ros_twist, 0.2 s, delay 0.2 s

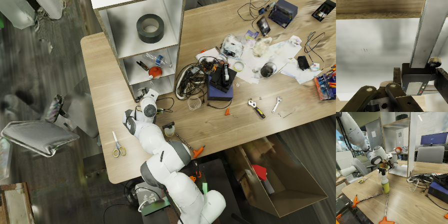R 750 130 128, 59 1 -81, -1 100 1, 38. Camera 239 118 1427, 26 -8 -96, -25 -97 2

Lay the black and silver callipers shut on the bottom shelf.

twist: {linear: {x: 0.087, y: -0.033, z: -0.090}, angular: {x: 0.00, y: -0.04, z: -0.01}}
gripper: {position: 0.000}
